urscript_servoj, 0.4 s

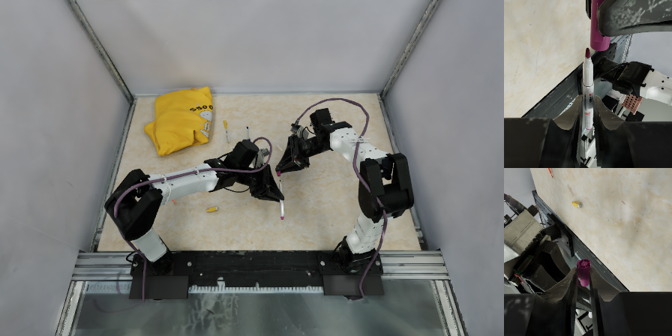R joints 14 99 69 -42 -52 22, 284 -88 148, -1 82 -57, -1 -57 -82, 12. L joints -48 96 59 -8 33 -62, 187 -81 137, -2 -81 -59, 2 -59 81, 9. Camera -164 -20 961, 48 3 -87, 0 -100 -3
servoj([0.2414, 1.7326, 1.2077, -0.7394, -0.9118, 0.3840]) # right
rq_move(220) # right
servoj([-0.8361, 1.6822, 1.0308, -0.1375, 0.5742, -1.0881]) # left
rq_move(229) # left

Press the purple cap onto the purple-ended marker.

servoj([0.2422, 1.7434, 1.2087, -0.7500, -0.9095, 0.3791]) # right
rq_move(255) # right
servoj([-0.8341, 1.6765, 1.0326, -0.1449, 0.5729, -1.0807]) # left
rq_move(255) # left
